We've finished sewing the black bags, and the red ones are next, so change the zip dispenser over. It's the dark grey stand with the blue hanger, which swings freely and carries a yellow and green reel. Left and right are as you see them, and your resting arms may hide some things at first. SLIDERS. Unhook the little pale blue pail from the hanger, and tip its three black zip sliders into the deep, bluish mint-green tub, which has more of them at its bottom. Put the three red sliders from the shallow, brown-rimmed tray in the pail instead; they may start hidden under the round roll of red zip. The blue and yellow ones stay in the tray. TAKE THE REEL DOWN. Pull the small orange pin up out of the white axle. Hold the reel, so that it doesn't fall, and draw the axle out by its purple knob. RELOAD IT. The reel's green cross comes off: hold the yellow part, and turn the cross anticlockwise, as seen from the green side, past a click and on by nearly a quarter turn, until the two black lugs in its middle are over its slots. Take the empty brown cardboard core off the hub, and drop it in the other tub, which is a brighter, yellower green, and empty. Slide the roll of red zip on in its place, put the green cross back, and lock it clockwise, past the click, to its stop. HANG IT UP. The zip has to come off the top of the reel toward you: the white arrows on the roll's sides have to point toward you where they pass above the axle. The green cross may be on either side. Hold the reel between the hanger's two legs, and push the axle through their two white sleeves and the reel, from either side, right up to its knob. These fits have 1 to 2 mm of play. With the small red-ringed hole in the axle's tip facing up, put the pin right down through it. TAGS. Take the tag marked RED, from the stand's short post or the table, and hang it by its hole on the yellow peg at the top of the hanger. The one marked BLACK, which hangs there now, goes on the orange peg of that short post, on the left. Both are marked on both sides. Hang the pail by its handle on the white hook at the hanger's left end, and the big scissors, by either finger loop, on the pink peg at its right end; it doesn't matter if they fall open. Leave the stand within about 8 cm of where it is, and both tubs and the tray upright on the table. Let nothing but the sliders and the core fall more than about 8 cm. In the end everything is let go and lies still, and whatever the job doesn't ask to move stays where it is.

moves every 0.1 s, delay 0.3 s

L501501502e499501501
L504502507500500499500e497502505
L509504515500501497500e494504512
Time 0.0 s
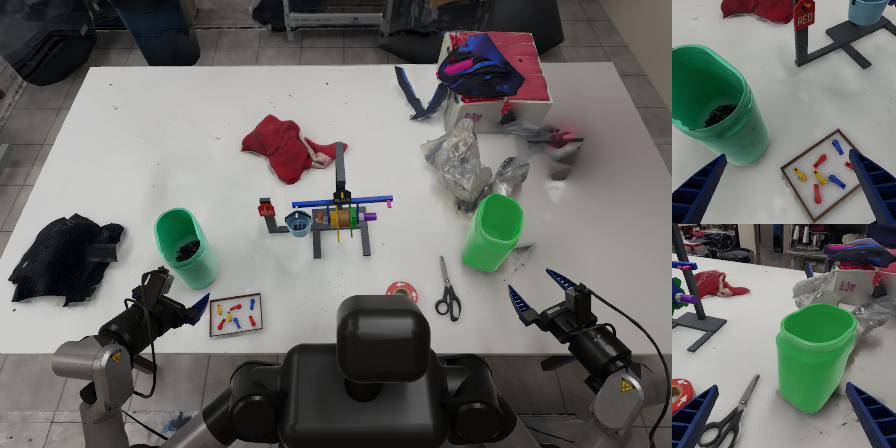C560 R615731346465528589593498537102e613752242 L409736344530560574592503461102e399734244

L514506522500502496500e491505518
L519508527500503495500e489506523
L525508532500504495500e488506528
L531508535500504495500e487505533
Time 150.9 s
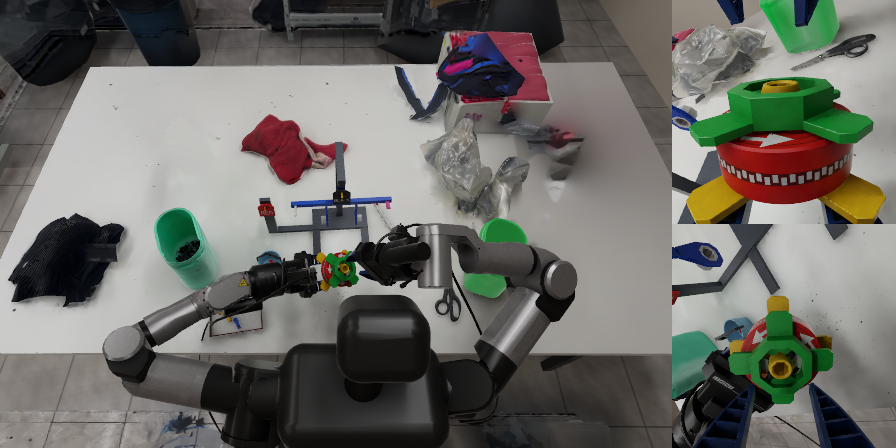C560 R510740359453582532569557455043e607702336 L499762367589534530514540410044e390724301

R521525546516495495500e517520490
R528531547518494492500e518521488
R533535546519493489500e519522485
R538539541519491486500e519521483
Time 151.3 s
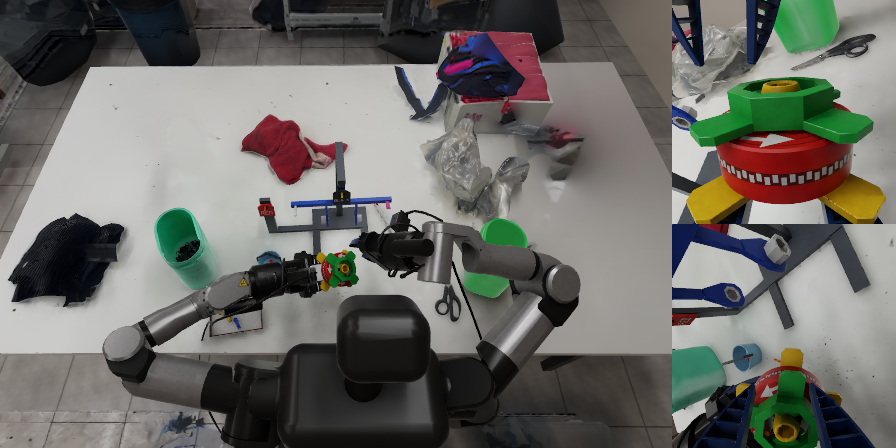C560 R513744375452576544572563471043e611708334 L499762367589534530514540410044e390724301

R541541534518490484500e518520481
R543543527518490481500e517518479
R541543519517488479500e516515479
R538542511514487479500e514513479
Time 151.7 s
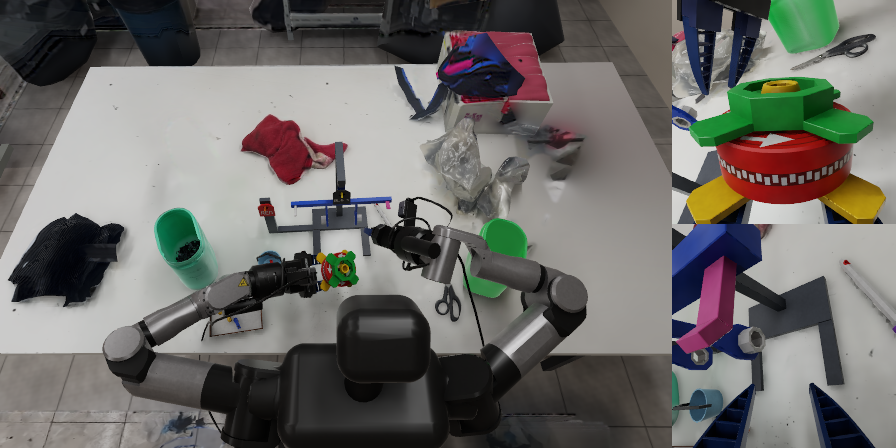C560 R526757394457567560584554501043e618716328 L499762367589534530514540410044e390724301

R535538505512488480500e512510480
R530534500510489482500e510508482
R523529496508490484500e508505485
R516522495505492488500e506504489
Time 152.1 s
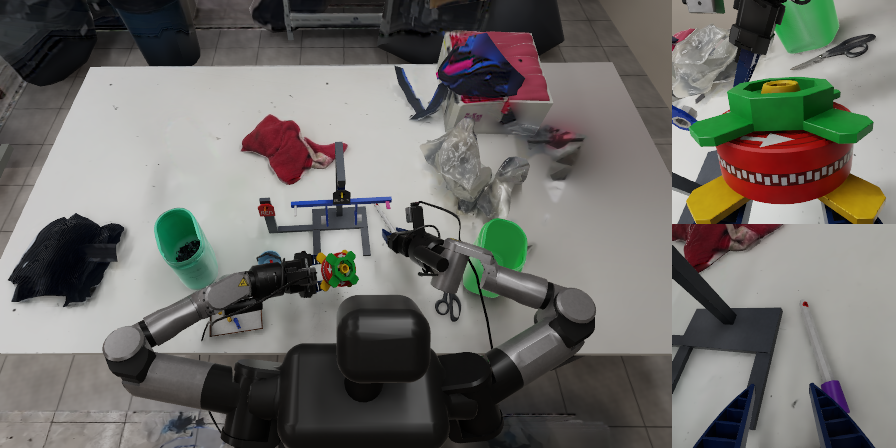C560 R541771403463561570593524528043e624722321 L499762367589534530514540410044e390724301

R509514495502495493500e503502493
R504506498501498497500e502501496
R502501499
R500501499
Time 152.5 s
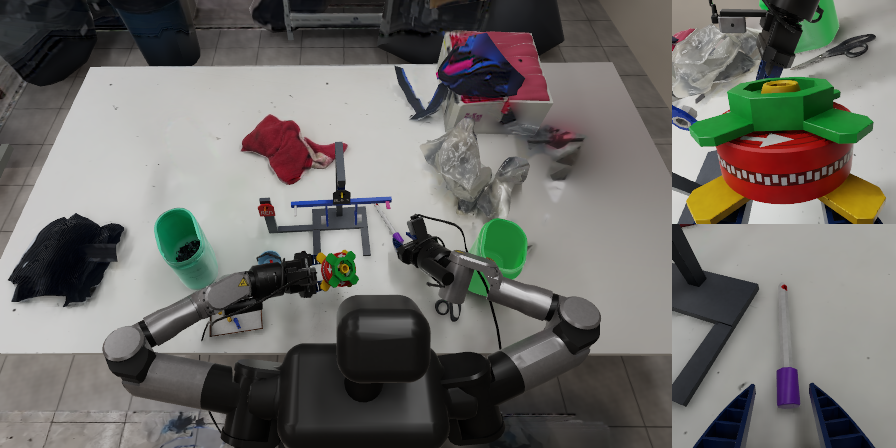C560 R549781402466560572591502541043e627724316 L499762367589534530514540410044e390724301

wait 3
R499505501
R498509503
R499513505
R499514506
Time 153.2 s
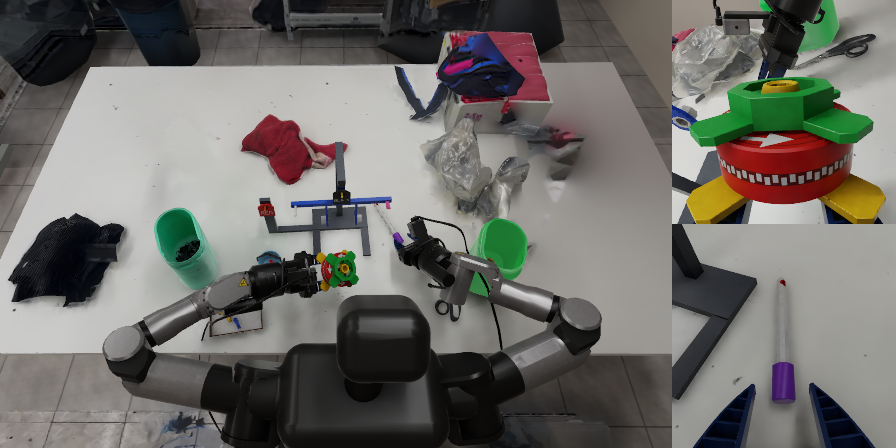C560 R550782402466560572590500543043e628724315 L499762367589534530514540410044e390724301

R499515506
R499511504
R499510504
R499510505
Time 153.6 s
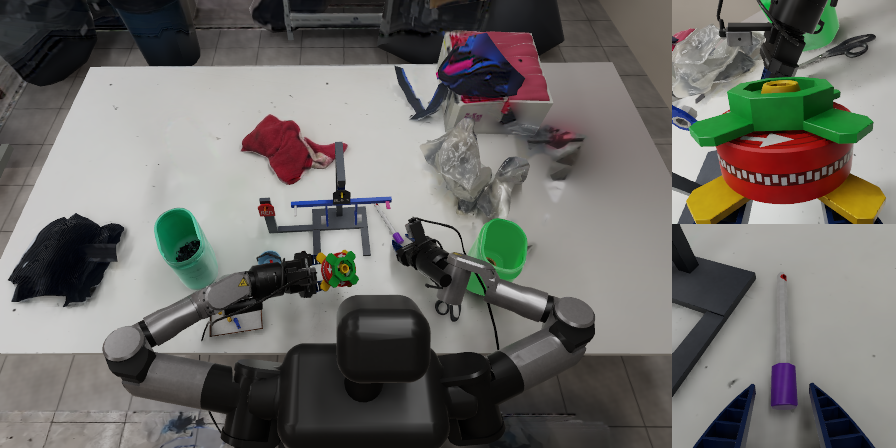C560 R549787404466560572590500543043e626728316 L499762367589534530514540410044e390724301

R500507503499500500460
R501503501499500500460
R500499501500500500471
R501499501501500500480
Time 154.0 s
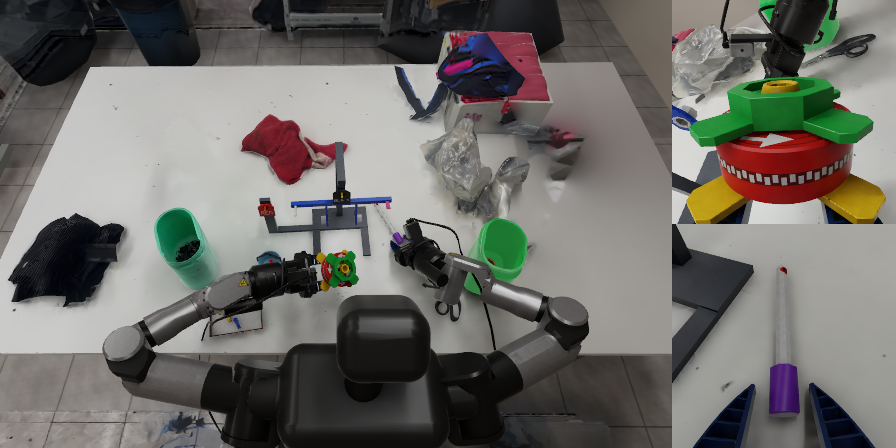C560 R549791405466561572590500543036e625731318 L499762367589534530514540410044e390724301

R501499501501500500480
R501500500500500500479
R500492500
R500485501
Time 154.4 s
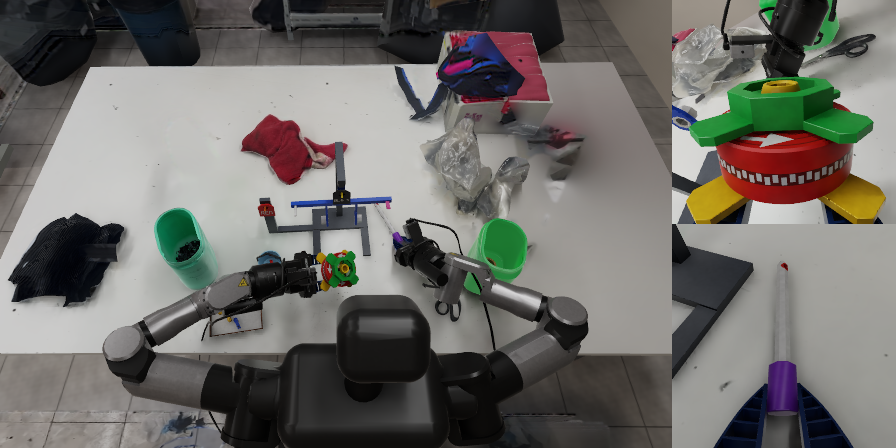C560 R549791406466561572590500543022e625731318 L499762367589534530514540410044e390724301

R500471502
R500462502
R499464503
R499473503
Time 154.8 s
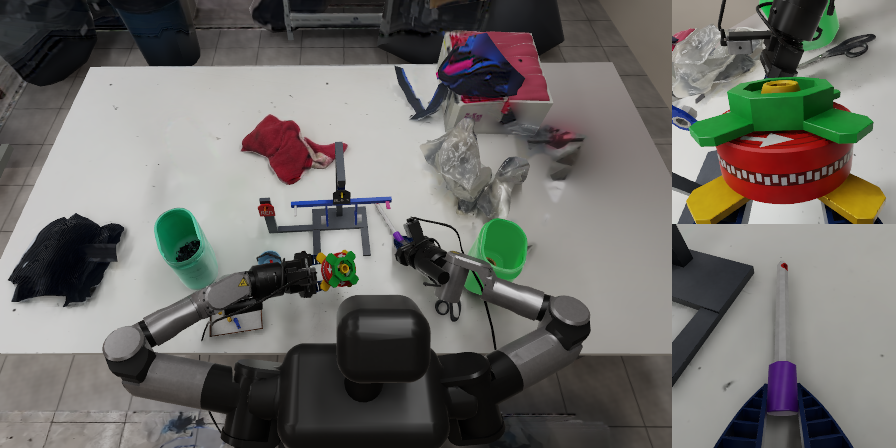C560 R549788405466562571590501543022e626728318 L499762367589534530514540410044e390724301

R500486502
R500494502
hold
hold
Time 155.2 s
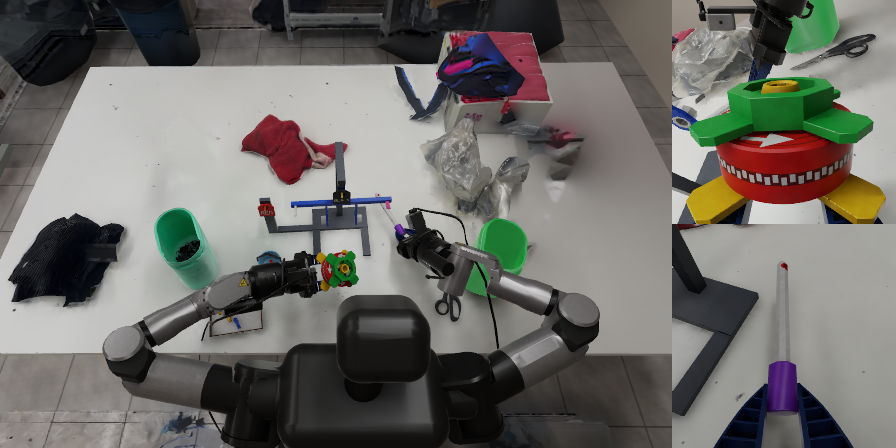C560 R549777405466561571590500543022e626722318 L499762367589534530514540410044e390724301

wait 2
L501500501e500499501
L502499504502499500490e501500502
L504497507505498499490e501502503
L508497508507497498490e502505505
